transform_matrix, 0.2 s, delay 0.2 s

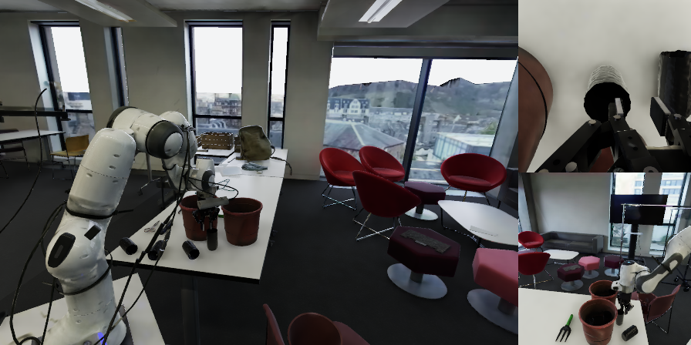R 478 306 131, -1 0 -100, -100 7 1, 31. Camera 38 -740 735, 56 78 -28, 82 -57 3
matrix: -0.071 -0.997 -0.006 0.478 -0.997 0.071 0.002 0.306 -0.002 0.006 -1.000 0.131; gripper: 0.031

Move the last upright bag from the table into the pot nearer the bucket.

matrix: -0.071 -0.998 -0.001 0.485 -0.998 0.070 0.004 0.311 -0.004 0.002 -1.000 0.129
